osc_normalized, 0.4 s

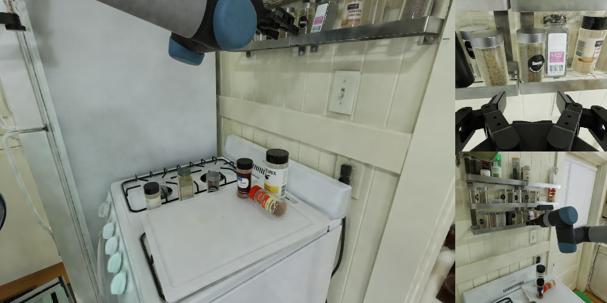R 716 -16 531, 92 -24 -31, -25 -97 0, 67. Camera 144 -388 453, 65 67 -36, 72 -70 0

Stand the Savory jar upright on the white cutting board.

[0.176, -0.044, 0.158, 0.010, -0.008, 0.001, -0.25]
